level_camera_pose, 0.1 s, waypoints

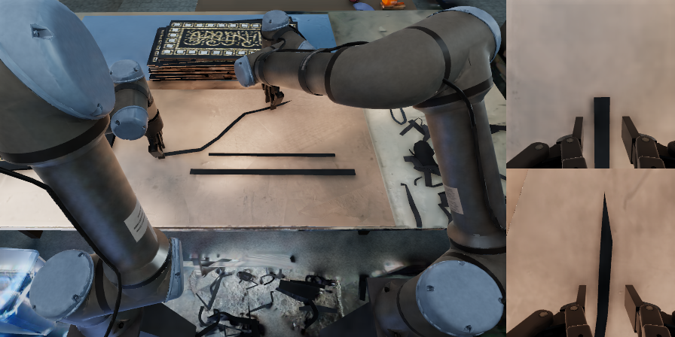R 57 738 799, 0 100 0, 41 0 -91, 36. L -307 739 580, 0 100 0, -17 0 98, 36. Camera 762, -1 82 57, 100 1 0
R514684450500600500541500409036 L423685395500600500483500598036

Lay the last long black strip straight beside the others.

R514685450501600500541500409036 L423685395500600500482500598036
